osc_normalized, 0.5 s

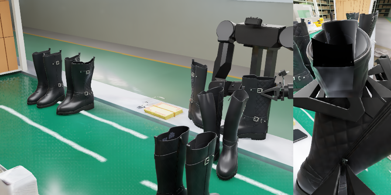R 497 179 172, 86 49 -17, 50 -71 49, 10. L 517 231 250, 44 -89 -12, -90 -44 -2, 50. Base. Camera 2010 831 769, -69 -63 -34, -68 74 0

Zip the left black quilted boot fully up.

[0.020, -0.007, 0.241, -0.040, 0.008, -0.002, 1.00, 0.011, 0.005, 0.010, 0.000, 0.000, 0.000, 0.85, 0.000, 0.000, 0.003]
